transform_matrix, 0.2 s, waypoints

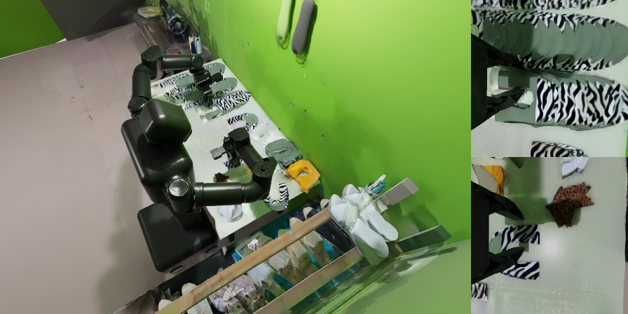R 335 -2 18, 0 0 -100, -1 100 0, 67. L 406 469 24, 7 0 -100, 6 -100 0, 45. Camera 16 -601 1225, 25 44 -86, 87 -49 0
right matrix: -1.000 -0.006 -0.003 0.335 -0.006 1.000 -0.001 -0.002 0.003 -0.001 -1.000 0.018; gripper: 0.067
left matrix: 0.996 0.058 0.068 0.406 0.058 -0.998 0.000 0.469 0.067 0.003 -0.998 0.024; gripper: 0.045

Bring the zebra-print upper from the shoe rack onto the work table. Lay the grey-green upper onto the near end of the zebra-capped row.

right matrix: -0.992 -0.117 0.044 0.343 -0.115 0.993 0.034 -0.016 -0.048 0.029 -0.998 0.043; gripper: 0.068
left matrix: 0.996 0.057 0.064 0.404 0.057 -0.998 0.000 0.469 0.064 0.004 -0.998 0.017; gripper: 0.038
